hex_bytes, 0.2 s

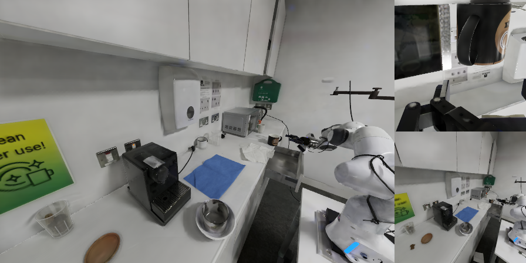R 835 459 1053, -95 -14 29, -30 1 -95, 88. Camera 544, 0 36 93, 100 0 0

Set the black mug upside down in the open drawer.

86C8008D6800800800000
